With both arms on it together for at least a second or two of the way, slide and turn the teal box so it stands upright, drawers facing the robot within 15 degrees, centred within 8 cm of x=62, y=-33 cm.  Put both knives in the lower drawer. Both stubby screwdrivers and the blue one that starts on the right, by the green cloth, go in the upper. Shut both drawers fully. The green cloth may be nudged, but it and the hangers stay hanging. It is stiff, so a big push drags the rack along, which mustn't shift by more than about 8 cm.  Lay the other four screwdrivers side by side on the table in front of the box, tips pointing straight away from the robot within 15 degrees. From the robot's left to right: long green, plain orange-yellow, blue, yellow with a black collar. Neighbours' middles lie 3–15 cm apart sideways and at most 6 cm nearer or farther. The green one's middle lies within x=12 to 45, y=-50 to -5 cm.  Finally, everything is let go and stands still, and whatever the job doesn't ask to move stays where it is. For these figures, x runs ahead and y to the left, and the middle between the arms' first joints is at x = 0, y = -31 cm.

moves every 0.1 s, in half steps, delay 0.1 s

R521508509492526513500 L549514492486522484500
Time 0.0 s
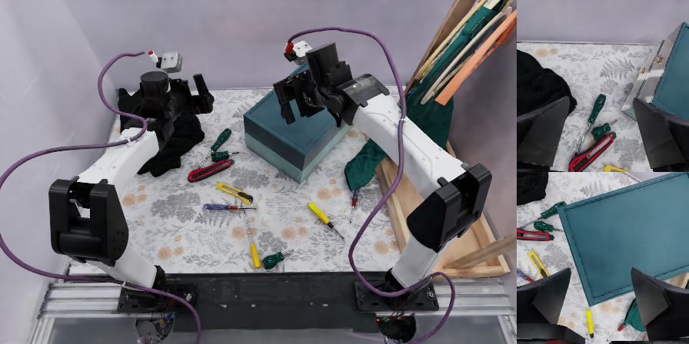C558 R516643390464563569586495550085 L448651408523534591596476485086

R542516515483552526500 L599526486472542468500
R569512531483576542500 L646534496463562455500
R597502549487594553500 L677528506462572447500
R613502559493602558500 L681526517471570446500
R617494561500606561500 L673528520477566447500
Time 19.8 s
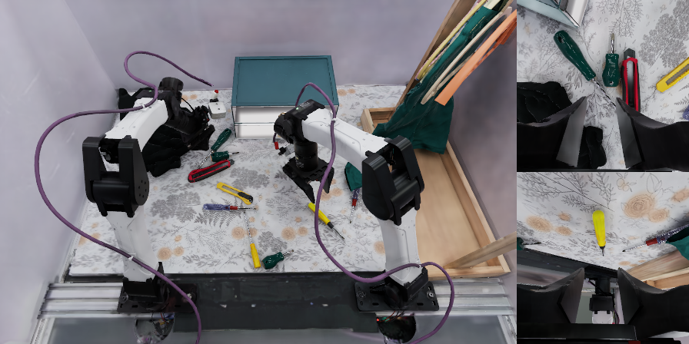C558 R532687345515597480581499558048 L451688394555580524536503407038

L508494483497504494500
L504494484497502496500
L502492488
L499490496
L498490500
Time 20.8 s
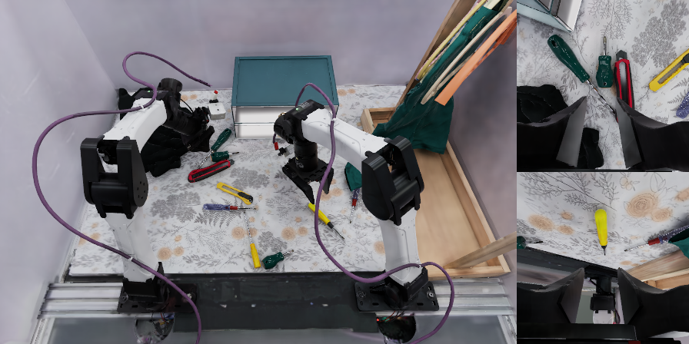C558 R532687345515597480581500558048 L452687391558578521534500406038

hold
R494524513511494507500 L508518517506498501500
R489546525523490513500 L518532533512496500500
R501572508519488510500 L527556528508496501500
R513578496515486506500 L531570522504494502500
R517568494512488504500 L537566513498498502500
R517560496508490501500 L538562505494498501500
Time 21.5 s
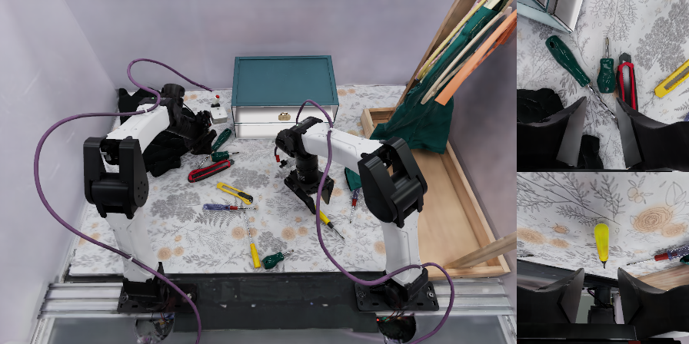C558 R535700340516596479580500561048 L454693392559577524535502406038

R509546505508492501500 L525550507494498503500
R505536509508494501500 L515540508496496503500
R505530511506494501500 L509534509
R505528507504494501500 L507532509
R507526505502494498500 L507532507496498503500
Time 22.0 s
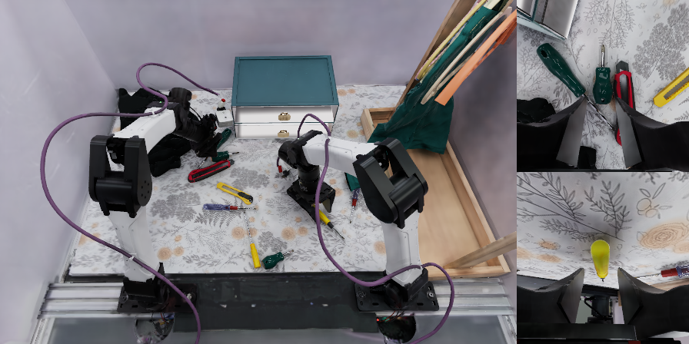C558 R536706339516597481579499561048 L456695392559577523535501406038

R508528503 L507532505496498503500
R508526503 L505530505496498503500
R508524503 L503518504
R508520501500496498460 L499506504
R510516499499496496460 L498498504
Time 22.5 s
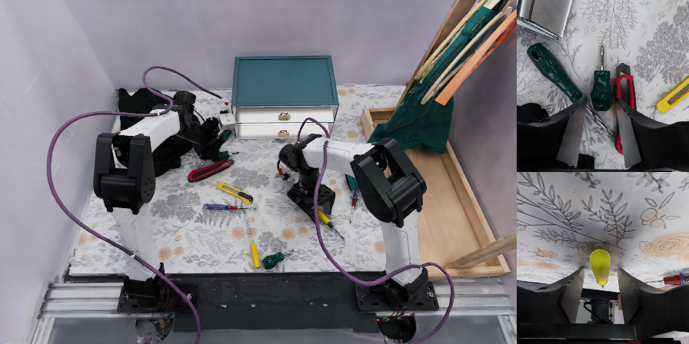C558 R536709338517597480579499562037 L457699392558579521536499407038

R515496492495494493463 L500496502
R518476486491494493484
R510448503496480501484
R499422524503466510484
R492414517509436521490
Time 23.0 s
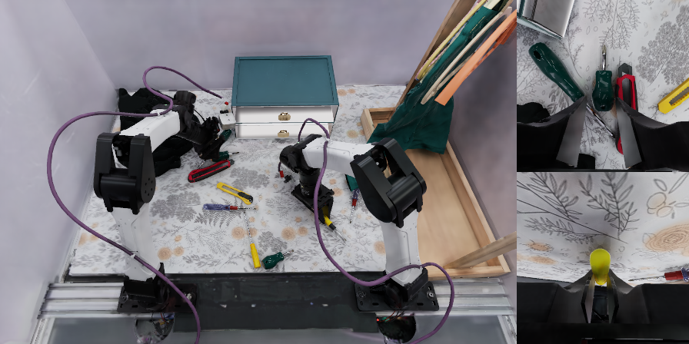C558 R538706337519595477576500565017 L457699393558579522536500407038

R488412500513412528490
R486430480515392528490
R485456472515380524490
R491480475514376516490
R490492483514374514490
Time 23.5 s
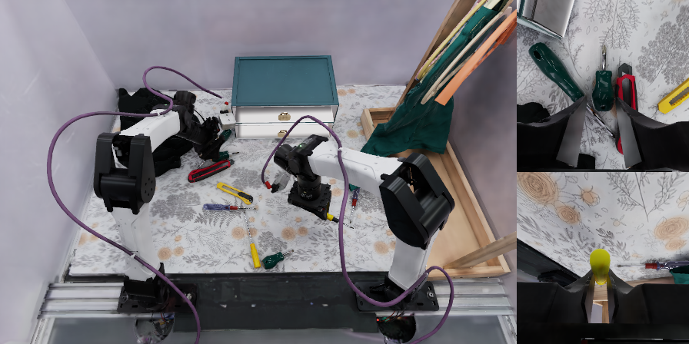C558 R535695332512599492528505596017 L457699393558579522536500407038

R487492492517374512490
R484488498519372510490
R479486503521372509490
R479486505522372505490
R479486509522372501490
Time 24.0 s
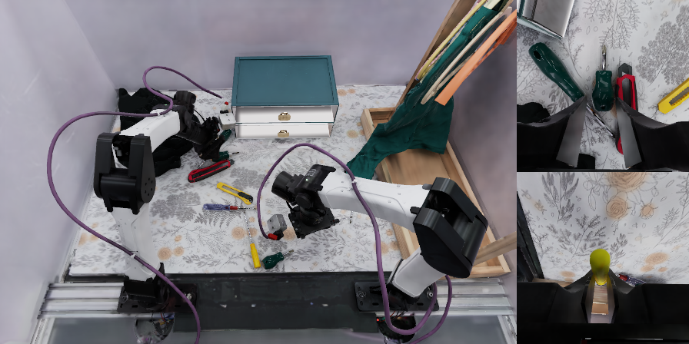C558 R534694326508600505455499589017 L457699393558579522536500407038

R478486511525372497490
R478486511525372493490
R476486511525372491490
R479488509526384489490
R483490508524394489490
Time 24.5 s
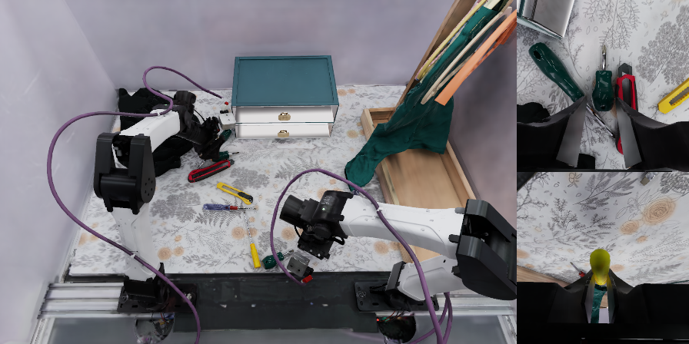C558 R533693323503598518407496536017 L457699393558579522536500407038

R487492506519420490490
R491494505515440492490
R491494509513464496490
R491496511510478499490
R490494513508488501490
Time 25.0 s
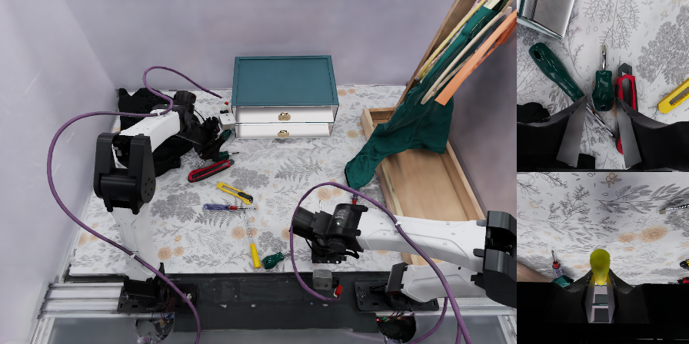C558 R532694322501597523400500502017 L457699393558579522536500407038

R490494513508492503490
R493492511508494503490
R493492511508494503490
R495494509508496503490
R497496508
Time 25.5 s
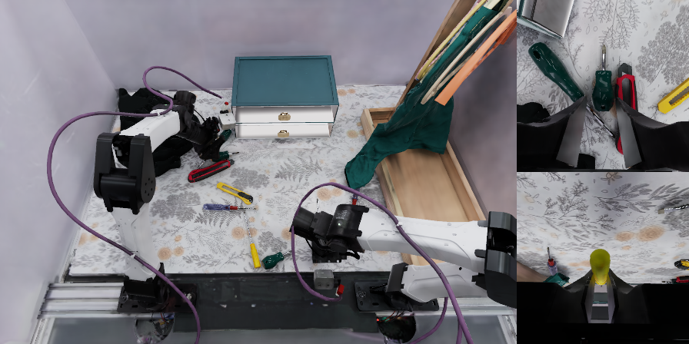C558 R531693323499597525400499499017 L457699393558579522536500407038

R499500504
hold
hold
hold
hold
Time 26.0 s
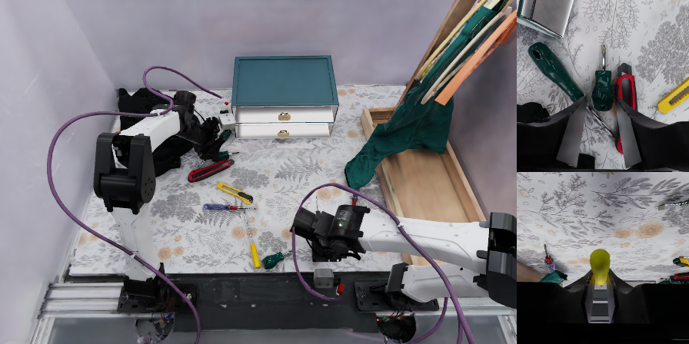C558 R531693323498596527400499498017 L457699393558579522536499407038

R492498503501500504490 L504506502500500500495
R481496508503500510490 L505516505500498500495
R476514511505500511490 L508508519502498500500
R474532511503500510490 L510502534506498499500
R489560505500500502490 L505502539506498499500
R500578498497500496490 L503510541506496501500
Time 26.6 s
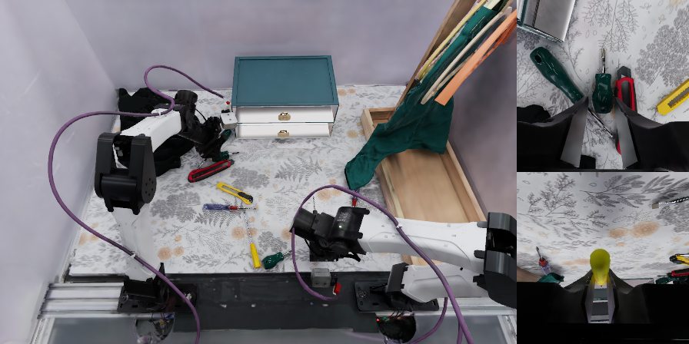C558 R529696324495596529400495498017 L459697395558578524535502406034

R504574497 L505532527
R502560498 L508552517496496501500
R498542500500500500490 L511562509494496501500
R498534500498500498490 L512566504492496503500
R515526492493502489516 L510562503494496503500
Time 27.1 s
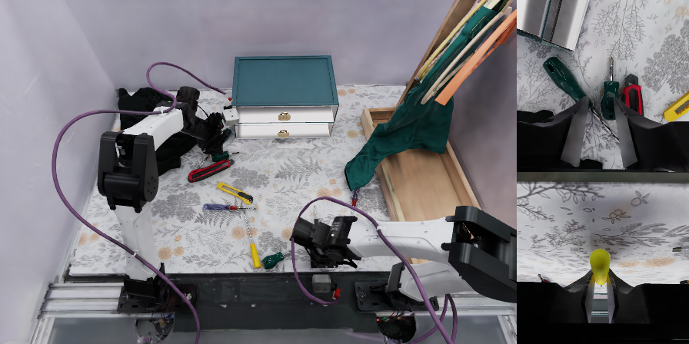C558 R532708323499596527400499498017 L461698397559577524535503406034

R534520484490502481516 L508560503494496503500
R525470495497514492515 L504560502494496503500
R513428506504526502500 L499560504494496503500
R489396539514554520500 L496564498492494503500
R460376574525576538500 L493568493489494505500
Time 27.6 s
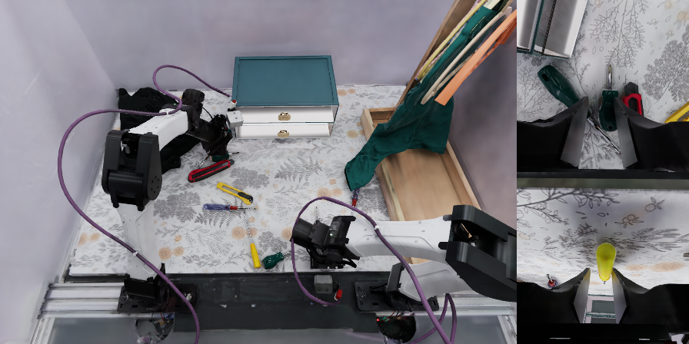C558 R533702324501596528400500505031 L463701397559577524534503406034

R458406593529594544505 L493568489489496505466
R469442599526606546505 L492570483487496506466
R482472596522610547507 L487556476483496508478
R477476598523612553500 L482540467479496509500
R471468601528610562506 L482502469481494510500
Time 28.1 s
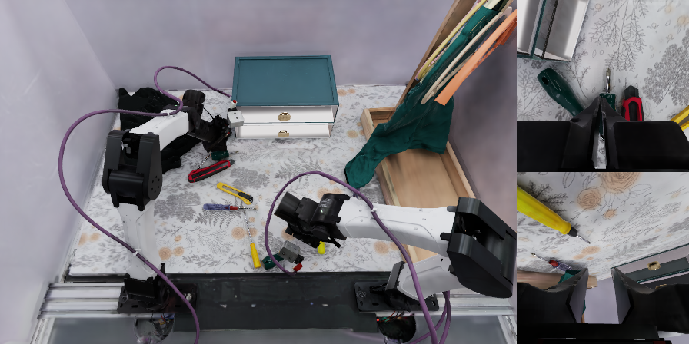C558 R527691339499590543419473553039 L464701397560576525535503406000

R466464605530610566500 L481464473483494508500
R464464606531606571505 L483410490497490506500
R464466608531606573500 L489360511518486500500
R462466608531602576505 L482386449514478500500
R462466608532600581500 L474436376500474502500
